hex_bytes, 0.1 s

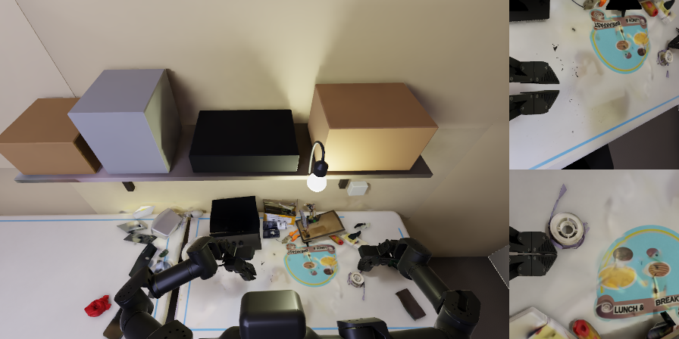R 503 1224 449, -23 97 -1, -5 0 100, 1. L -24 1144 387, 49 86 -11, -22 0 -97, 11. Camera 1256, -1 75 67, 100 1 0

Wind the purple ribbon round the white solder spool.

81781F804800800800FFF800800800800800800E38
